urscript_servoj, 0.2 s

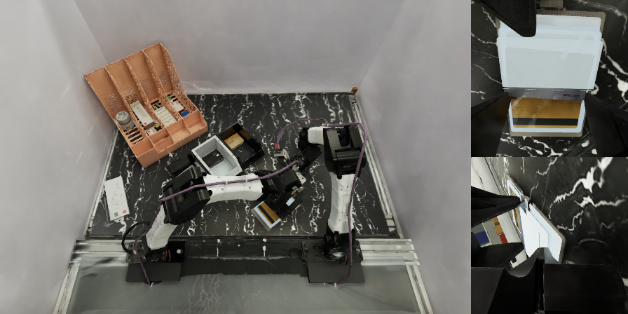R joints 6 130 77 -75 -49 -48, 229 -168 22, -48 70 -53, 34 -41 -85, 0. L joints -70 120 87 -33 -6 -18, 163 -125 30, 23 -35 -91, -77 -64 4, 85. Camera -182 10 962, 51 1 -86, 0 -100 -2
servoj([0.1057, 2.2612, 1.3520, -1.3129, -0.8539, -0.8362]) # right
rq_move(255) # right
servoj([-1.2182, 2.0909, 1.5125, -0.5690, -0.0999, -0.3108]) # left
rq_move(20) # left

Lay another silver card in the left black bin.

servoj([-1.2291, 2.0666, 1.4782, -0.5875, -0.1293, -0.3562]) # left
rq_move(33) # left
